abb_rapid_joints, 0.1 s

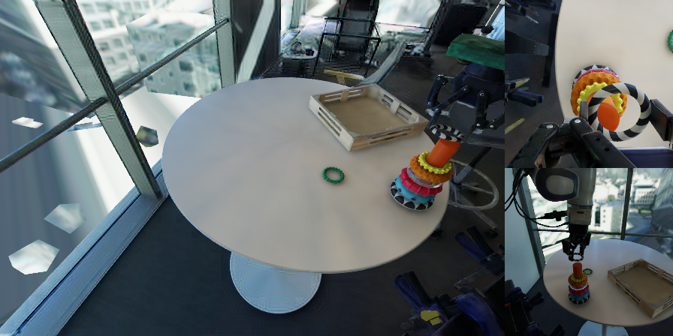R joints -10 -5 0 -141 10 132 63, 446 -50 223, -5 14 -99, 98 20 -2, 62. Camera 283 505 537, 61 -33 -72, -48 -88 0
MoveAbsJ [-9.8,-4.9,0.2,-141.0,10.1,131.6,63.2], vmax, fine, tool0;
g_MoveTo 61.7;

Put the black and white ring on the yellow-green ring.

MoveAbsJ [-11.0,-6.2,-1.3,-143.6,9.9,133.8,58.7], vmax, fine, tool0;
g_MoveTo 22.0;
